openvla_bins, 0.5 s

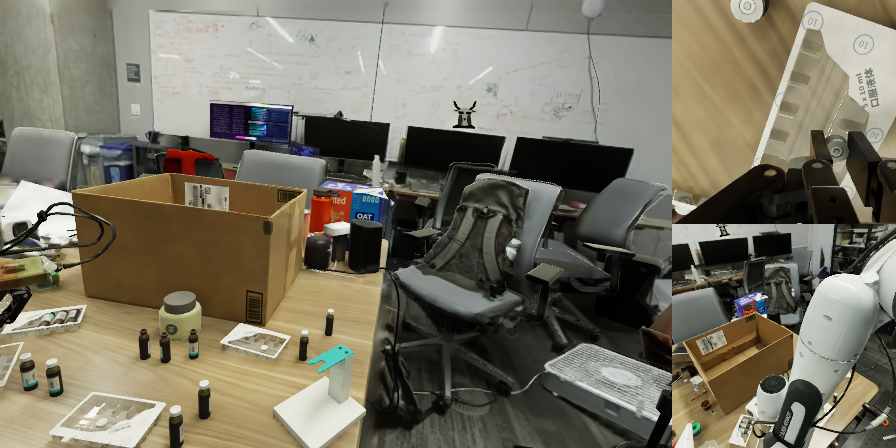R -573 192 539, -20 92 34, -67 13 -73, 13. Camera 449, 9 -96 -27

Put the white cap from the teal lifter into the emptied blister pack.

127 143 132 128 128 128 0
